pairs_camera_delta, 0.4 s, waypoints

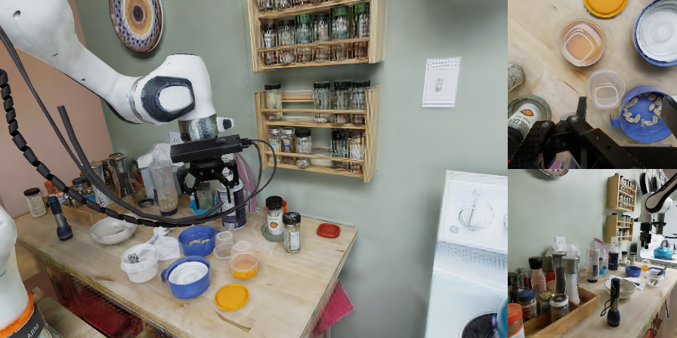R -98 85 748, 13 93 34, -98 17 -7, 70. Camera 516, -8 -93 -35

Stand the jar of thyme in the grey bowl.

position x=+170 y=-16 z=+20 rotation rx=+10.9 ry=+8.7 rz=+5.0 grip=-1
